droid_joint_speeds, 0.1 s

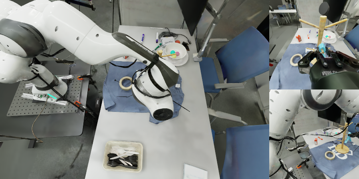R joints -11 39 -12 -90 66 97 49, 678 -14 250, 14 86 -50, 99 -17 0, 33. Camera 521 -421 856, 3 45 -89, 100 -6 0

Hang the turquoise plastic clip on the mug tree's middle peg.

[0.00, 0.00, 0.00, 0.00, 0.00, 0.00, 0.00, 0.65]
